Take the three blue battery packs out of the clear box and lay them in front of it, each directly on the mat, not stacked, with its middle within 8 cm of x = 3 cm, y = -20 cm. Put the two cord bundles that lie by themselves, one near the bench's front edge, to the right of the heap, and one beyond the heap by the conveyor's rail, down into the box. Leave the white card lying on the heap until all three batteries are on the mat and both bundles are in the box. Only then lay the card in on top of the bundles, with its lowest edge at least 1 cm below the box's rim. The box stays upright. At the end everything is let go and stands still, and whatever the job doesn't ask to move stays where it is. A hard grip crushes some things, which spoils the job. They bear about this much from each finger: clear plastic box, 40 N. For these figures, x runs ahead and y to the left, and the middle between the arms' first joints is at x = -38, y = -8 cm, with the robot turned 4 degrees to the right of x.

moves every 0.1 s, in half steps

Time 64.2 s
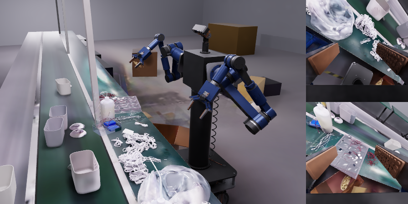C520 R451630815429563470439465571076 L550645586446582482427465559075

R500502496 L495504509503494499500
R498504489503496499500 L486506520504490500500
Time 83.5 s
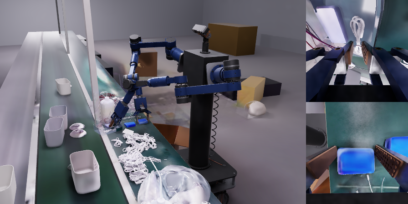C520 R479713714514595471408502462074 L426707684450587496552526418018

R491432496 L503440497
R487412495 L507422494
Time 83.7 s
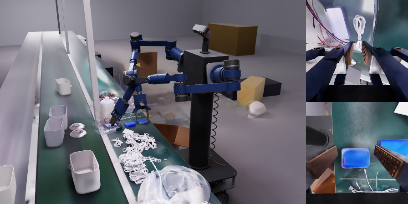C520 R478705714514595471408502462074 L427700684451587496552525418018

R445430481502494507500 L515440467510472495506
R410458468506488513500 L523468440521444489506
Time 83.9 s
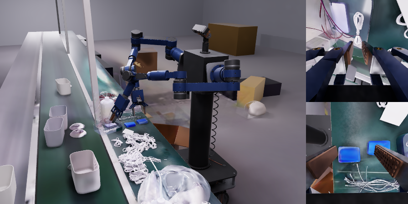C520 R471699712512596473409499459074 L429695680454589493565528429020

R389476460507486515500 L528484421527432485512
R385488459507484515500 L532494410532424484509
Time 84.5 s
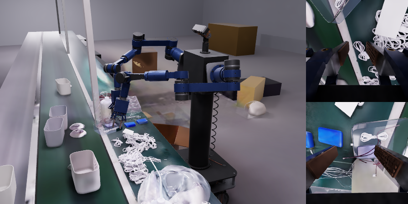C520 R433696700499599483419490443074 L441694652478597496596523517039

R426506470505490508500 L524512430521444489508
R451518477504494506500 L518522447514464492505
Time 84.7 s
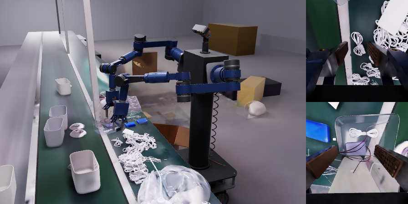C520 R425696697496599485421488440074 L443695645482598500591517537043

R482532487 L513528466508482497500
R496538494 L508530479
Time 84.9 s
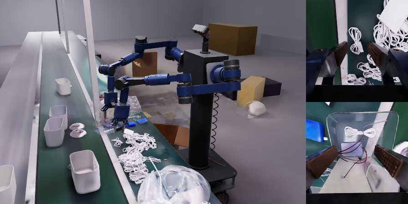C520 R424699695496599485421488439074 L445699643483599501590515541044

R501522498 L504518491
R502506501 L501504498
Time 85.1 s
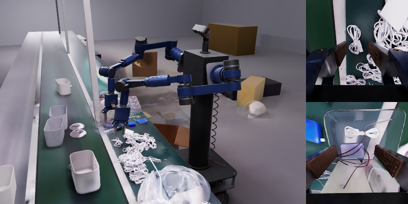C520 R424701695496599486421488439074 L445700642483599501590515541044

hold
hold
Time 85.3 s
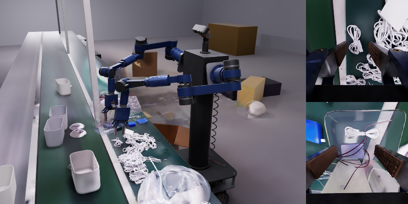C520 R424701695496599486422488439074 L445700642483599501590515541044

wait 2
R500510500 L494512498
R501520503502498501500 L491526496
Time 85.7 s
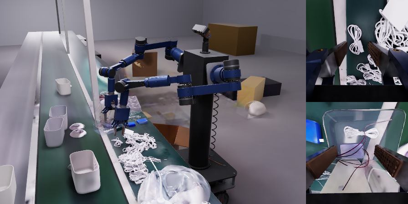C520 R424702695496599486422488439074 L444702642483599502590515541044

R505524504 L492530499
R510524502 L494530500
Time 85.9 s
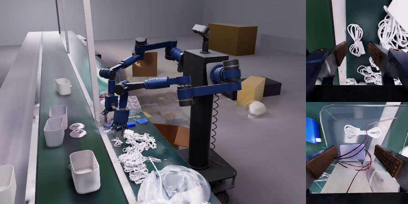C520 R424705696496599486422488438074 L443705641483599501590515541044

R510522502 L494532500
R510520502 L493532502
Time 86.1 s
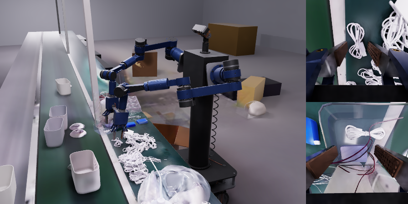C520 R426707695496599486422488438074 L442708641483599501590515541044

R506518500 L497526501498498499500
R500516500 L499520502
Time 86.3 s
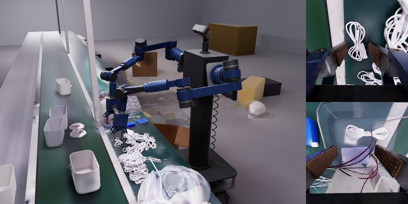C520 R426709696496599486422488438074 L442711641483599501590515542044

R498516499 L499516502
R499516497 L499514502
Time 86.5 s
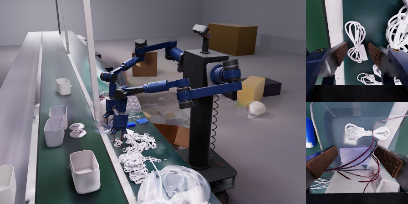C520 R426710696496599486422488438074 L442712641483599501590515542044

R501510498 L500508500
hold
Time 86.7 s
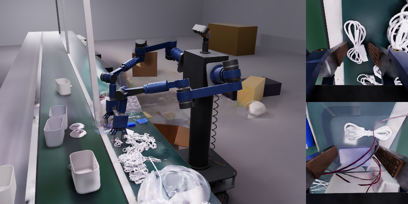C520 R426711695496599486422488438074 L442713641483599501590515542044

hold
hold
R499506497497500501500
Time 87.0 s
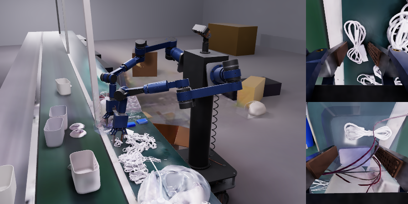C520 R426712695496599486422488438074 L442713641483599501590515542044

R497510497495500502500
R498514499
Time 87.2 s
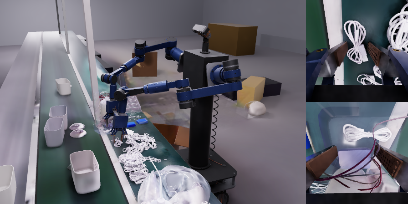C520 R425713695495599484422486439074 L442713641483599501590515542044

R497516501
R498510499500502500495 L500500500500500500495
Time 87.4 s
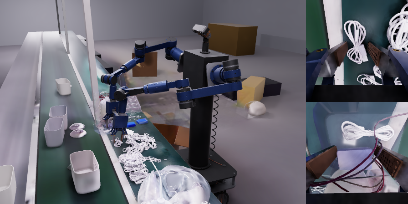C520 R425714695495599484422486439074 L442713641483599501590515542044

R500502500500500500495 L500498500500500500495
R500500500500500500489 L500500500500500500489
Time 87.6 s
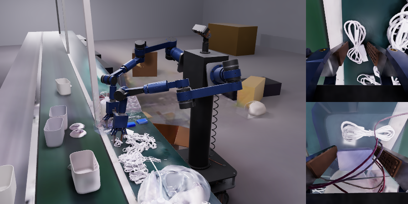C520 R425714695495599484422486439073 L442713641483599501590515542039

R500500500500500500495 L500500500500500500489
R500500500500500500495 L500500500500500500489
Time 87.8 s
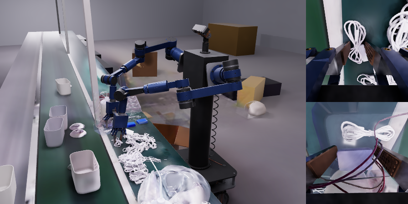C520 R425714695495599484422486439073 L442713641483599501590515542031

R500500500500500500495 L500500500500500500489
R500500500500500500505 L500500500500500500489
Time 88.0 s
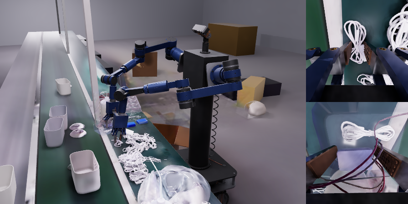C520 R425714695495599484422486439073 L442713641483599501590515542023

L500500500500500500489
L500500500500500500490
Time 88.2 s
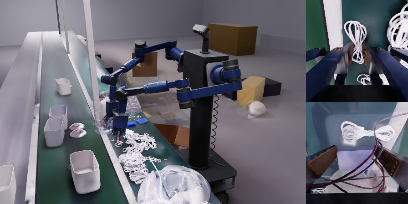C520 R425714695495599484422486439073 L442713641483599501590515542017

L500500500500500500491
L500500500500500500492
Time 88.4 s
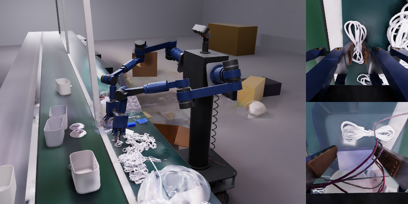C520 R425714695495599484422486439073 L442713641483599501590515542016

L500500500500500500495
L500500500500500500505
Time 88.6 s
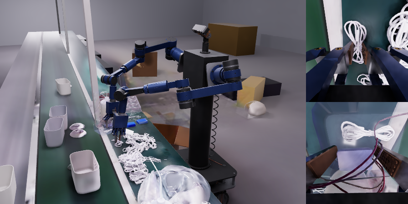C520 R425714695495599484422486439073 L442713641483599501590515542016

hold
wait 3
R497486497
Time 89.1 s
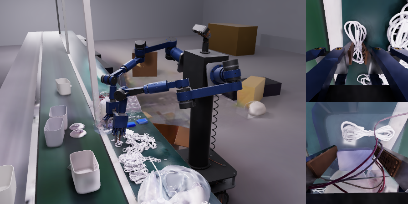C520 R425714695495599484422486439073 L442713641483599501590515542016

R491472495
R493448495
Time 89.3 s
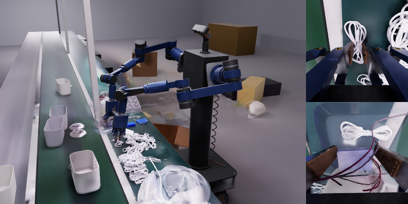C520 R424711695495599485422487439073 L442713641483599501590515542016

R497428497
R514430497500502500500
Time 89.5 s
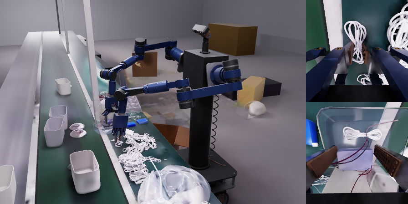C520 R425704695495599485422487439073 L442713641483599501590515542016

R536436496500504500500
R574466496499510502500 L500478500
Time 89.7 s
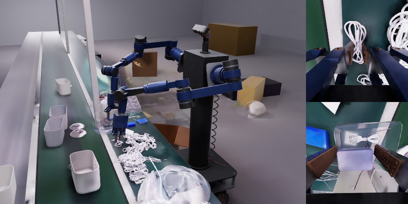C520 R431698694495599485419487442073 L442713642483599500590515542016

R608490498499514502500 L500454500
R622500499500512500500 L492440514498512506500
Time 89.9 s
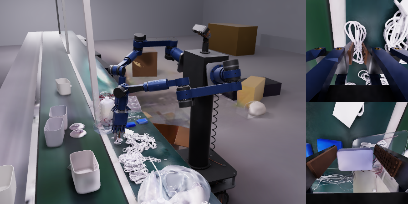C520 R444698694494599485416487447073 L442707642483598500590516540016

R618500498500514500500 L487436529496522509500
R625502498500512500500 L475450561490552520500
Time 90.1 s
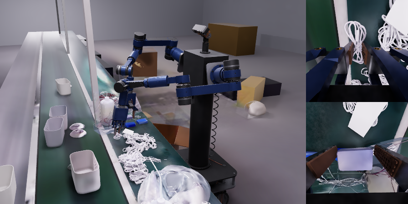C520 R457698694493599486413487453073 L440701646478597501594521528016

R625502498500512500500 L463468593482580530500
R607518500500510500500 L462474612481590533500
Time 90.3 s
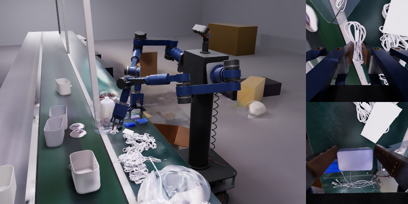C520 R469699693492599486411486458073 L435698657466594503594534494016

R591534502500508500500 L460476611481590533500
R563554509 L462478612482588532500
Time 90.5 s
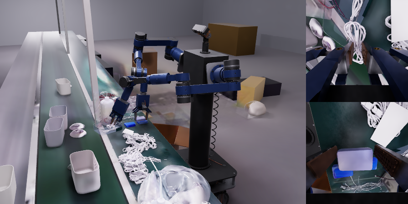C520 R477702694491598485410485460073 L430695669457590510581543460015

R537568510 L464480612482588532500
R521556508 L458486600486566525500
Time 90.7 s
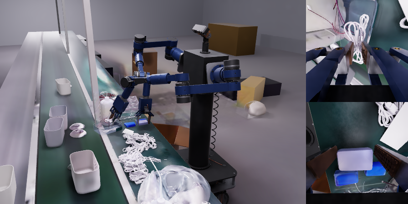C520 R480709695491599486410486460073 L426693681451585519558548434015

R511538506 L458496587492544516500
R503524503 L464522555497520507500
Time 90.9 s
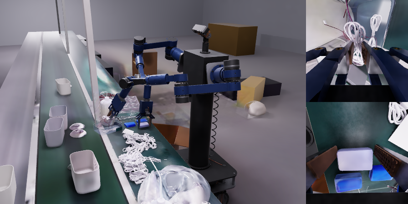C520 R481713695491599486410486460073 L421693689450583524546549426015

R502514501 L482552532
R502508501500500500514 L494562517
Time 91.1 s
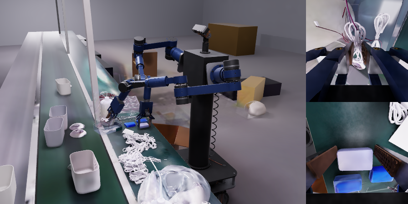C520 R481714695491599486410486460073 L420699692450583524546549425015

L500562504
R502506501508500486500 L505548504
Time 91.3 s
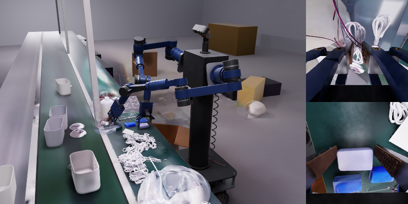C520 R481714695493599487410488459074 L420705692450583524546549426015

R502510501515500471500 L502532501
R503506499508502479500 L500516500500500500516
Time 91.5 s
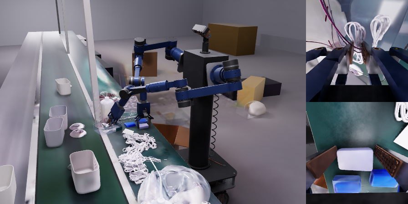C520 R481715695502600491409498459074 L420708692450583524546549426016

L502504501500500500516
L500500500500500500512
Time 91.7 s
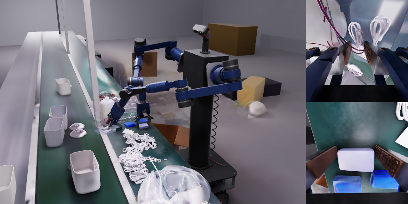C520 R481716695504600492409500459074 L420708692450583524546549426028

hold
hold
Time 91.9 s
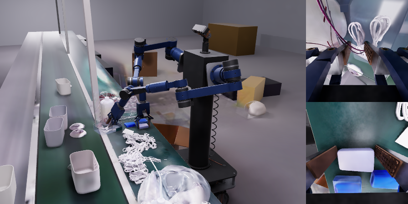C520 R481716695504600492409500459074 L420708692450583524546549426029

hold
hold
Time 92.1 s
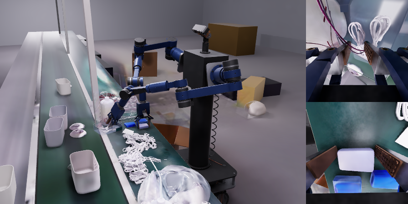C520 R481716695504600492409500459074 L420708692450583524546549426029

hold
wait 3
R500478500 L503482499
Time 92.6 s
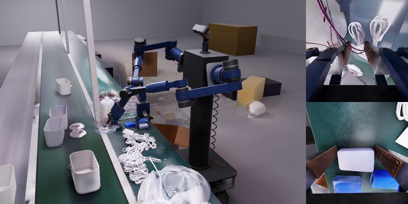C520 R482715695504600492409500459074 L420707693450583524546549426029

R498456499 L505464498
R494430500 L506442496
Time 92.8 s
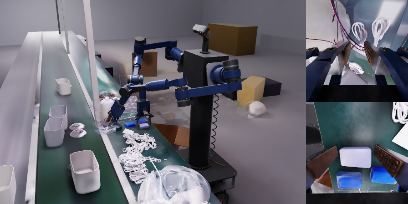C520 R482710695505600492409501459074 L421703693450583524546549426029

R492410503 L507426494
R484418541 L527442478498484493509
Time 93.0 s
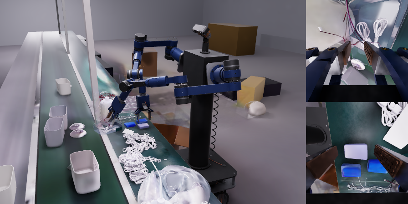C520 R481700697504600492409501459074 L423696691451584523549548427030

R479434578 L549466467497466486509
R474450601 L566484455493450478520
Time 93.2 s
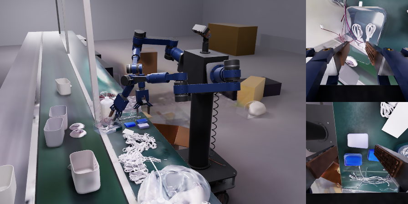C520 R479694707504600492409501459074 L429694687454588513564543436038

R476460615 L586496447494438472516
R467462620 L595500446494434470524
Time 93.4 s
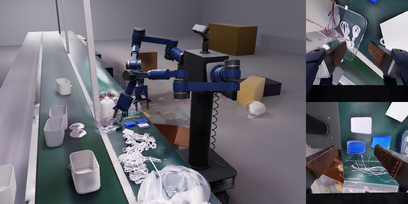C520 R477690720505600492409501459074 L440693681463593500583533454051

R473464622 L595500446494434470517
R472466609 L582502452494440472521
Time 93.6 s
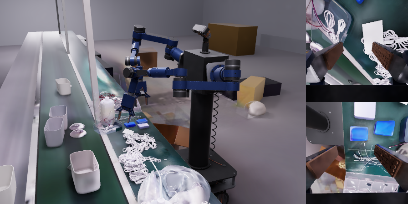C520 R475687732505600492409501459074 L450694674475596490595522476064

R478470598 L569506464496448477514
R483478573 L542516480499470487509
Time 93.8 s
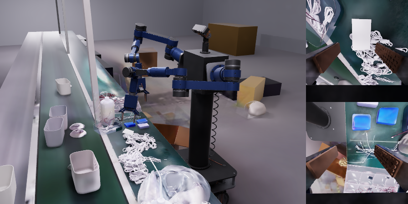C520 R473684742504600492409501459074 L456694671484598485599514492073

R484484547 L514526490500494496500
R493492523 L505516498
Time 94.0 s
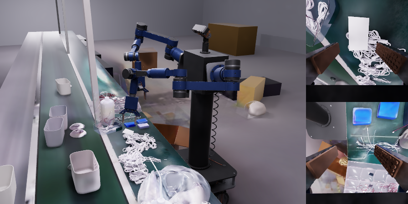C520 R472682746504600492409501459074 L458697670486598485599513494074

R499498504
hold
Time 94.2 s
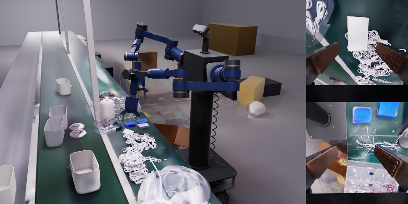C520 R472682746504600492409501460074 L458697670486598485599513494074

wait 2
L497518490500498504500
L496534483499498508500
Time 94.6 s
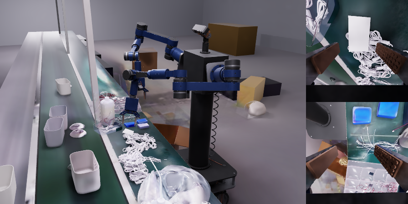C520 R472682746504600492409501460074 L457699670484598485599516495074

L497544475499498508500
L495550474501496509500
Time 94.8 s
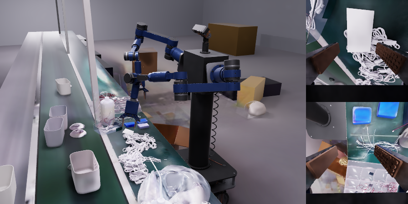C520 R472682746504600492409501460074 L456704667480597485598519496074

L496544481
L499536491
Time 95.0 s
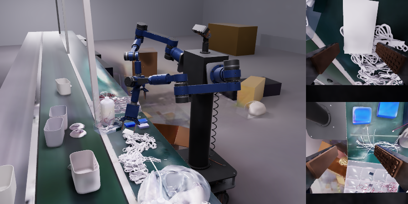C520 R472682746504600492409501459074 L456709665479597485598520496074

L499526497
L501520498
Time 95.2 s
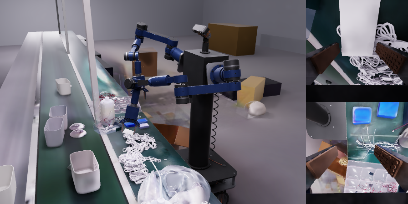C520 R472682746504600492409501460074 L456711665479597485598520496074

L500510500500500500495
L500502500500500500495
